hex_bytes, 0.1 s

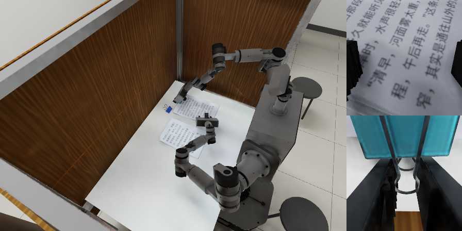R 15 1188 1039, -42 89 19, -41 0 -91, 15. L 224 1187 865, 4 66 75, 100 0 -6, 72. Camera 1207, 0 80 60, 100 0 0

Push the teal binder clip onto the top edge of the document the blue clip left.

80A80C80380781B7F887F800800800800800800000
